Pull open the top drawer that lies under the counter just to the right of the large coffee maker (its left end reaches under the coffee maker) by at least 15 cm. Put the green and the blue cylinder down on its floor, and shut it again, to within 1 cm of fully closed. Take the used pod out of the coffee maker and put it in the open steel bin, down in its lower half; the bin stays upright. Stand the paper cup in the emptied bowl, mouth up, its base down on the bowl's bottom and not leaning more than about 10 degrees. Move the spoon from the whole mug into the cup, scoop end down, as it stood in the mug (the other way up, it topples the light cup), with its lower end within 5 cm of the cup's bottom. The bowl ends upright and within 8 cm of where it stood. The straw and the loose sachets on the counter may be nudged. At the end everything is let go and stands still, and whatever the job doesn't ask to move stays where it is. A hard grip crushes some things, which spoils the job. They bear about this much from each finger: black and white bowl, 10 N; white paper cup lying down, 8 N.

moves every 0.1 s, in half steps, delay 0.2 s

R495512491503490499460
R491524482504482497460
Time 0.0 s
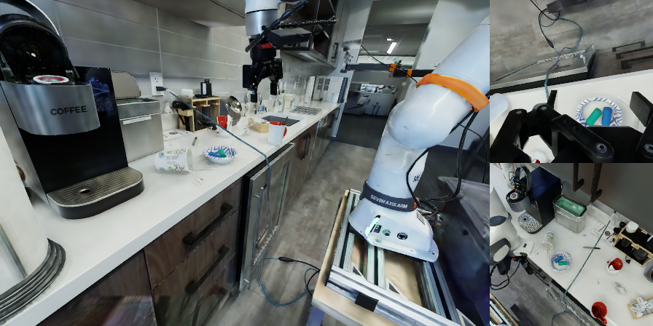C524 R517519411516597516428523434088e618439358

R482546464510466494460
R474562454513452491460
R466582441519436489461
R463594433520426485471
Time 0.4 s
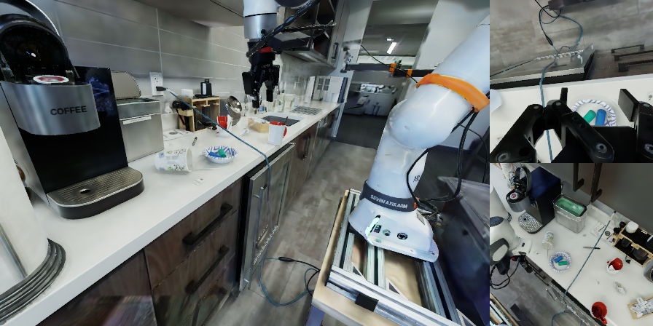C524 R515523407516597520437525426055e618439359

R461602430523420485480
R459606429523418485490
R455606427523416485500
R455606427521416484500
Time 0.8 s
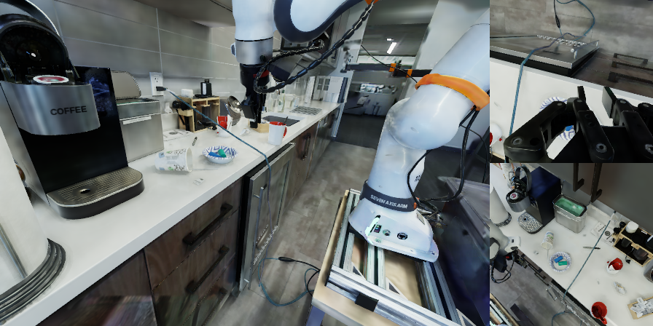C524 R510536397512594533465535413026e616439359

R454606426521416484500
R452606425519416483500
R448608424519416483500
R447610421519416483500
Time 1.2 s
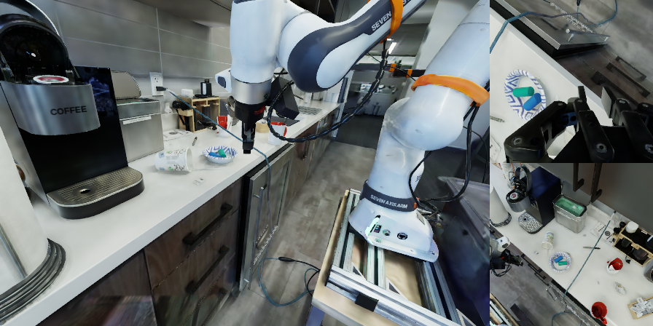C524 R504551385502588547505547412026e609438361

R446614418518416482500
R445620417517418484500
R442636432514428485500
R439650443513434486500
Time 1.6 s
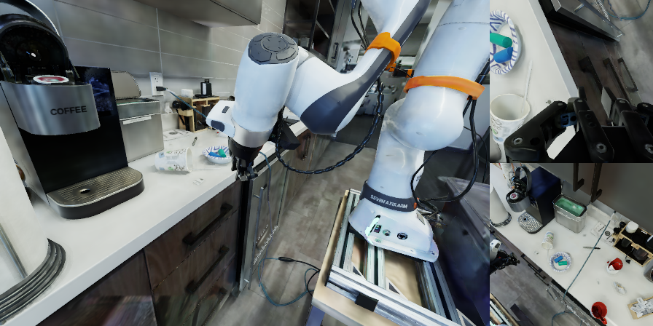C524 R498567374487583555545554429026e595439365

R437662474507454490500
R437670501503470493500
R445650522501486494500
R449628531502494496500
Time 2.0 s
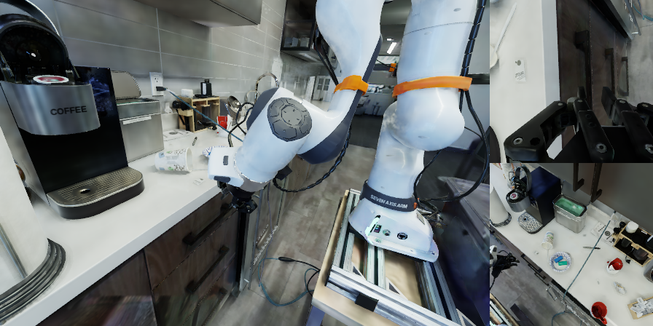C524 R492586368473580554569555453026e575445374

R459582520
R467542508
R474512499504500506500
R479496497505500507500
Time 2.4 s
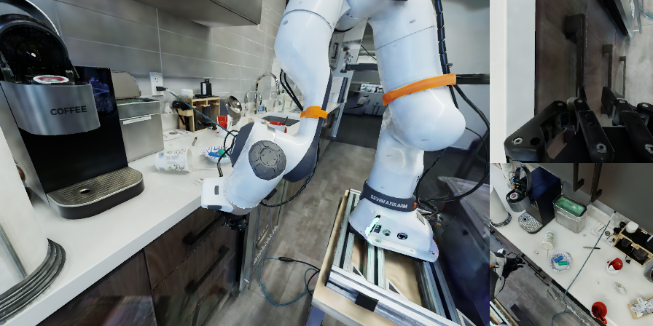C524 R488604372474581552573552455026e558455382

R485492499504500506500
R495496502
R499500506
R503502508
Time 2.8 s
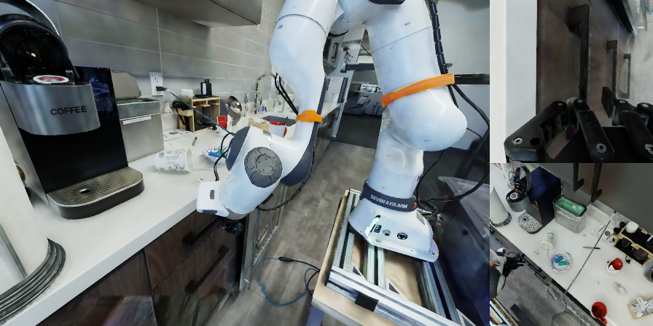C524 R485605371472580553572554456026e556457382

R504502506
R504500502
hold
hold
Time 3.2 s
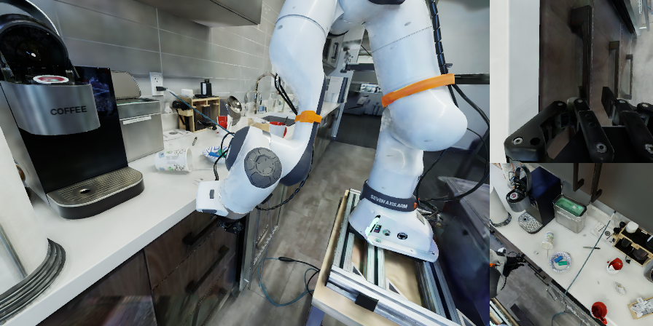C524 R485605372472579554571555456026e556457382

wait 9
R495514511
R490528522
R482544532
R478558536
R474564534
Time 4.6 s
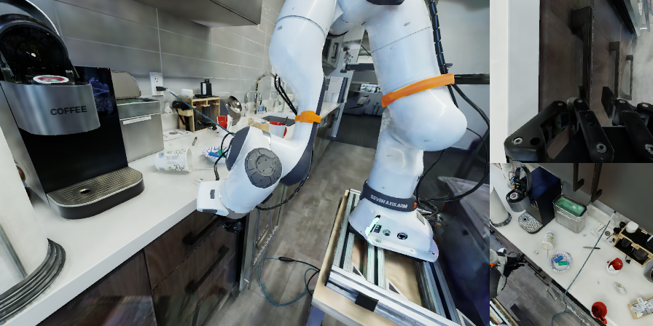C524 R485606374472579554571555457026e555458383

R472564531
R475550519
R480536508
R484524501
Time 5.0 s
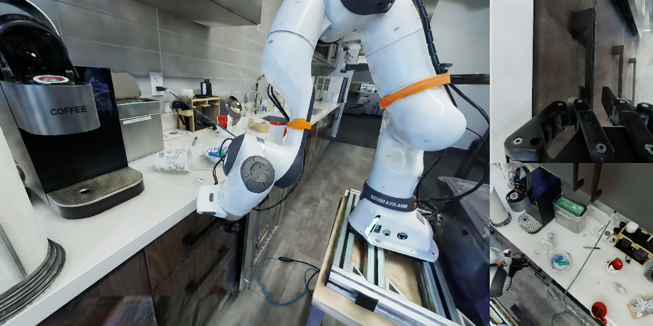C524 R483613379472580554572555456026e551462385

R485516499
R487512500500500500474
R487510500500500500474
R489510499500500500478
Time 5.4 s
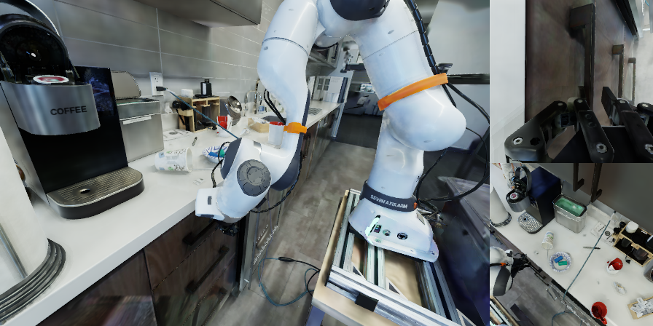C524 R482614379472580553572554456022e550464386

R496512498500500500487
R516512486500500500487
R537512474500500500487
R567512453
R599512434
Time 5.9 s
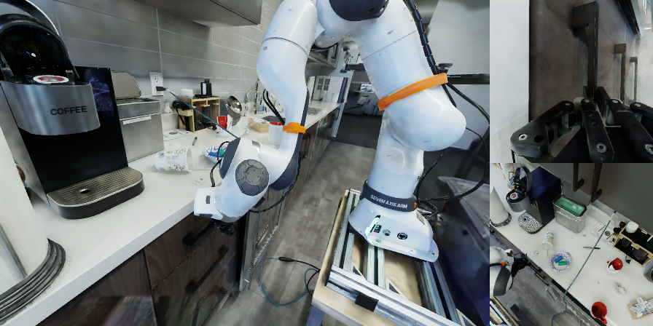C524 R482614380472580554571555456013e550463386

R623512420
R639514410
R643514407
R643514407
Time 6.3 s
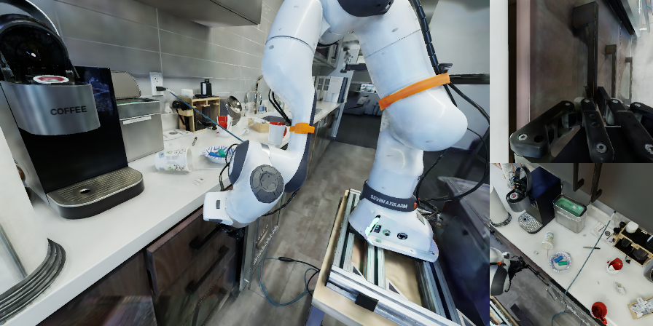C524 R489614375471579554570556456013e551462384

R639514410498500495490
R637514411496500494490
R623514420496500494490
R609514426496500494490
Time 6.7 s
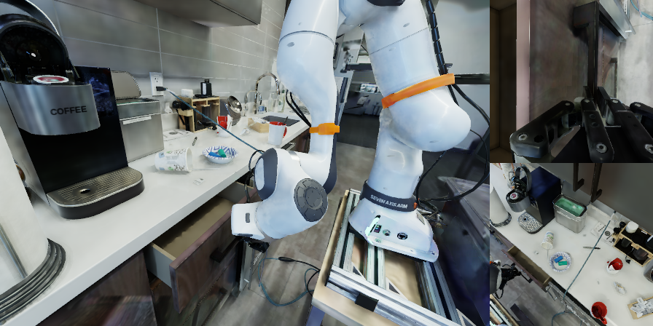C524 R505614365470578555570557457013e553459378

R580514445497500492490
R555514460497502492490
R527512477497502492490
R508510488496502494490
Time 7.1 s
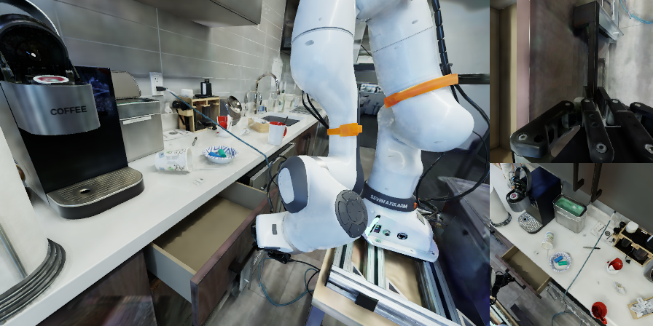C524 R517614358470578554570557457013e555457374

R507510490496502494490
R507510490496502494490
R507510490496502494490
R507510490496502494490
R507510490496502494490
R507510490496502494490
R507510490496502494490
R507510490496502494490
R507510490496502494490
R507510490496502494490
R507510490496502494490
R507510490496502494490
R507510490496502494490
R505506494496502494514
R503500499496502494513
R503500499496502494513
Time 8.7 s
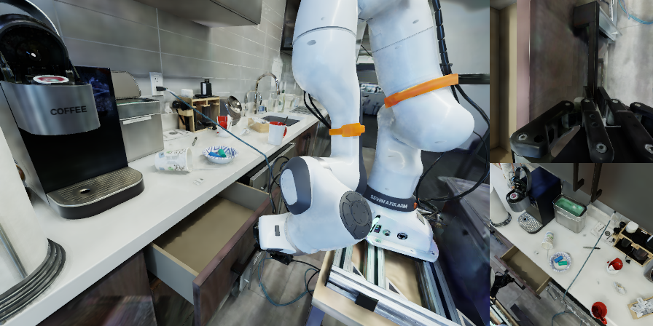C524 R518614358470578554570557457013e555457373

R502498505501502494505
R510472494503500495500
R519448478503500495500
R522414477
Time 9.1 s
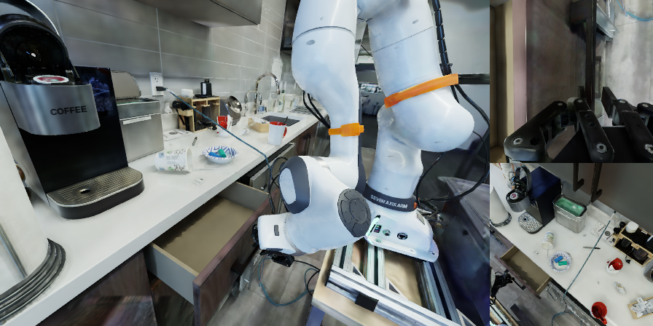C524 R517615356470580553570555456026e556456373

R519386485
R512356512504502500500
R508338539504504502500
R498346568502516505512
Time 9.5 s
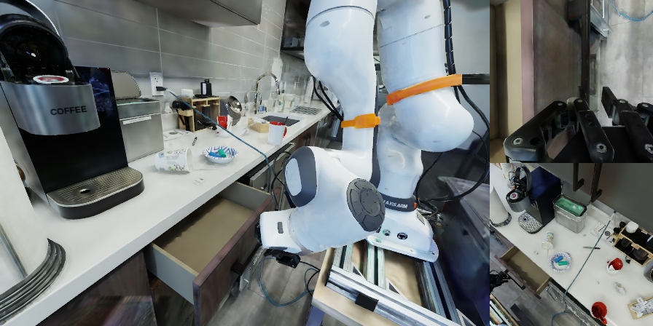C524 R519605350474582551571552453026e566450370

R491360587499528511512
R488392599495544515508
R487422600490554515500
R485446604484566514500
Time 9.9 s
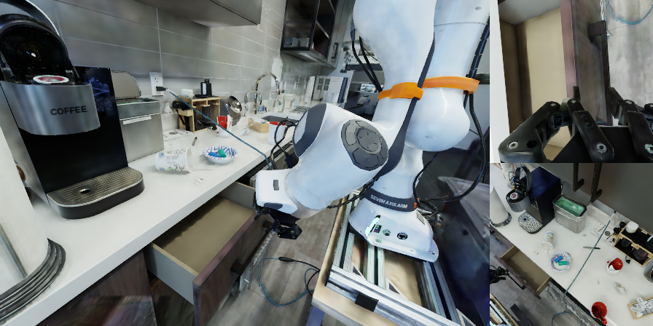C524 R516586357478582552563553443038e589440365

R482460605480574515500
R479468603475578515500
R473468600474580516500
R470466594474582516500
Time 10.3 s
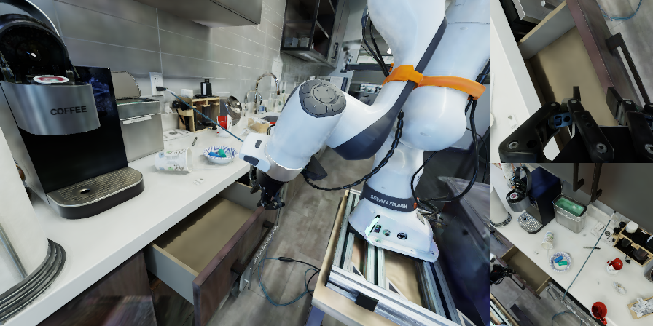C524 R513579372489585551535551422037e599438364

R469466592474584516500
R468466589474584516500
R469466587474586516500
R471470588474586516500
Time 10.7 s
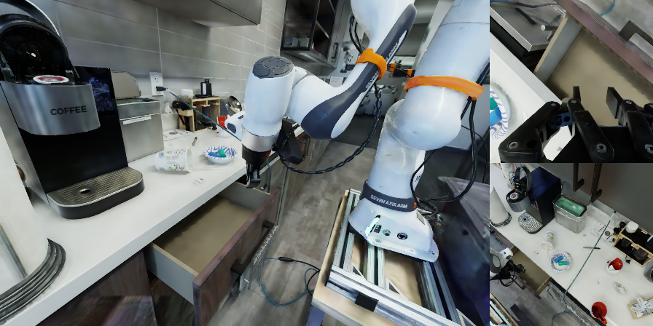C524 R507574388499591542495542409037e598438367

R470472585473586514500
R471474584472584511500
R470476581471584510500
R468476580471584510500
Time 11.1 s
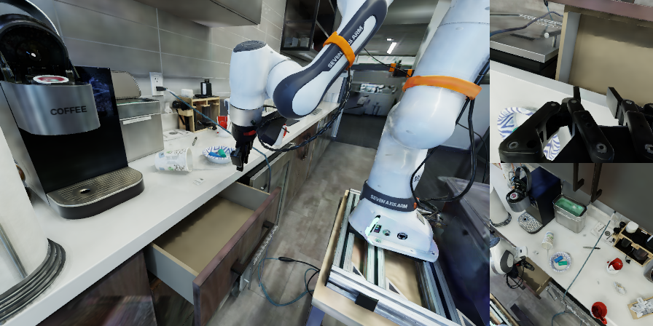C524 R502569401503595531458529414037e597438370

R466476579468584511500
R464478578468584511500
R462476579468584511500
R453486593471574510500
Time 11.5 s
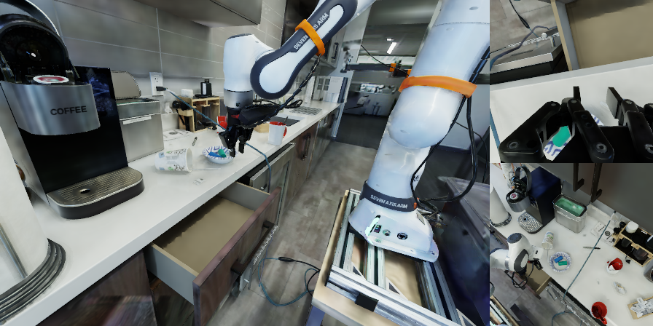C524 R497564417503599515421512440037e593439376

R445494609472564507500
R439512621479542503500
R433528628483524498500
R438534610486512497500
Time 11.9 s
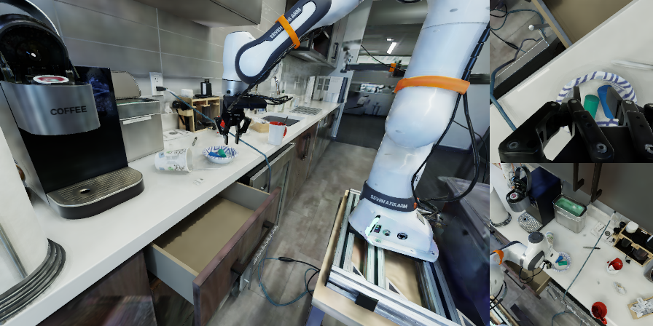C524 R492561432499600507406501466037e588441383

R443534590487504496500
R461524552489500495500
R476512522492496494500
R488502501494496495500
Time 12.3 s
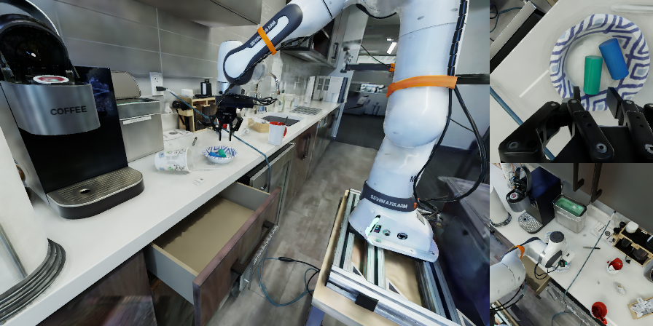C524 R484564450498600503403498476037e580446394

R497496492495494493500
R501494489495494493500
R502496487495494493500
R499498488495496496500
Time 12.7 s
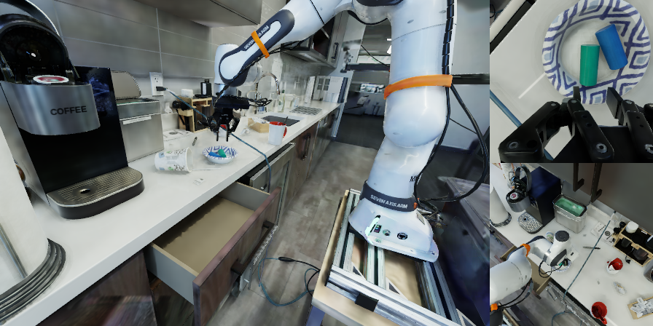C524 R482566453498600502403499476037e576448398

R497502492
R498504495
R499504497
hold
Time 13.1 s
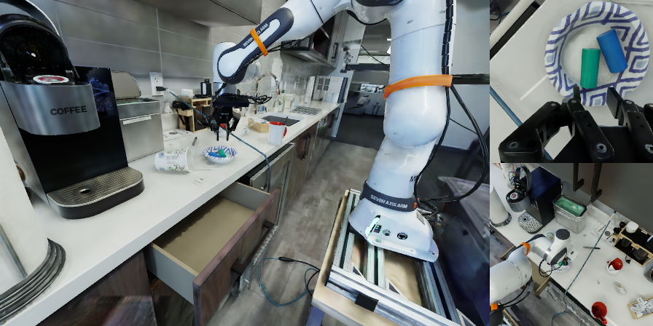C524 R482565452501600500404501474037e576448398

hold
hold
hold
hold
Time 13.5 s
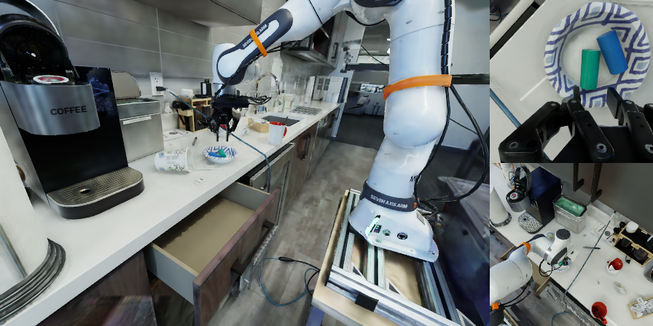C524 R482566452501600500404501474037e576449398

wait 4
R501524494
R501548489500502500500
R501570489
R499584493
R498584499
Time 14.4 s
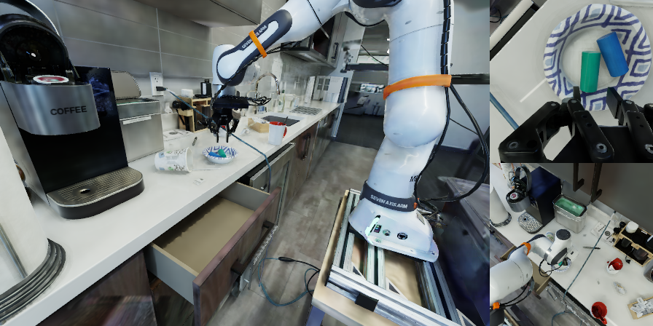C524 R482568451501600499404501474037e575449399

R498576504505504503500
R499552506505504503500
R499530506505502503500
R499514506506502501462
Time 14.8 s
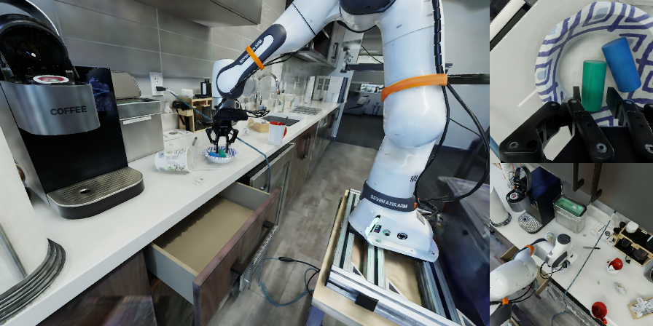C524 R482580450501600497403500474037e571452402

R499504506508502502462
R499504506508502502466
R499504506508502502472
R502504505506502501473
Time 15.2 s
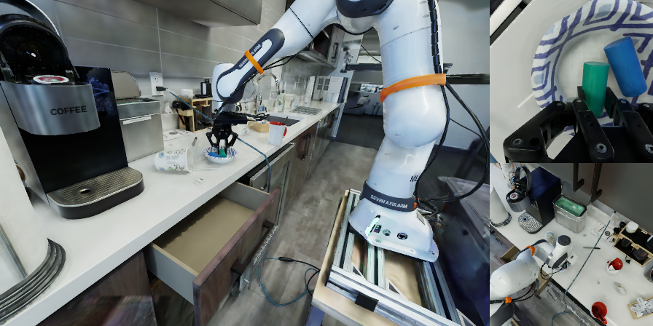C524 R482581450500600497403500474028e571453403

R505504503504500500473
R505504503
R506504501
R506504501
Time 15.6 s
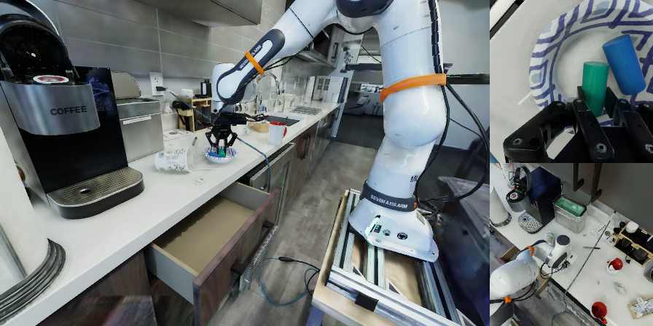C524 R481581450500600499403500475027e571453403

R506504501
R506504501
R506504501
R506474501
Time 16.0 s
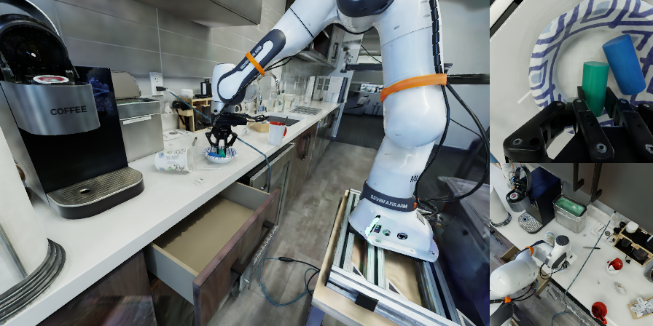C524 R481581450500600500403500475027e571453402

R506446501
R509412495
R506380487
R513384464498490499490
R519400443496486500490
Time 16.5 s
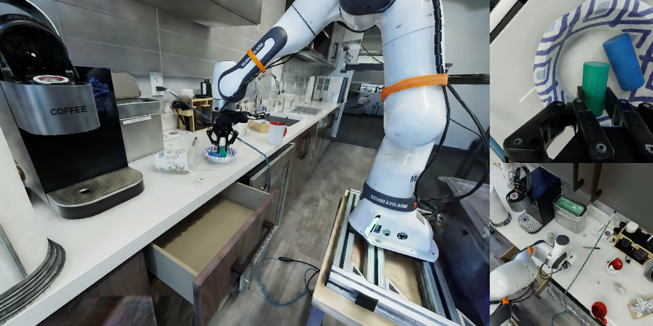C524 R482577451500600501403500475027e572451401

R534440403496476500490
R547474372493468501490
R562494345491462500490
R567502335492458503490
